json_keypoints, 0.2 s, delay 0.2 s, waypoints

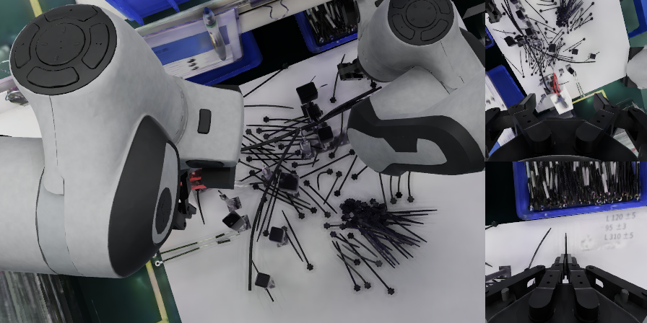R 566 17 36, 22 12 -97, 27 -96 -6, 3. L 330 229 312, 0 1 -100, -100 4 0, 85. Camera 174 49 955, 25 18 -95, 5 -98 -17
{"right": {"points": [539.8, 2.2, 152.4, 562.9, 27.9, 36.9, 569.1, 6.0, 35.5]}, "left": {"points": [330.0, 227.7, 432.1, 277.9, 231.4, 312.0, 382.7, 227.2, 312.2]}}

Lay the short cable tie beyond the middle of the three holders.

{"right": {"points": [541.7, 9.9, 144.1, 566.4, 31.9, 28.3, 571.7, 12.6, 27.5]}}
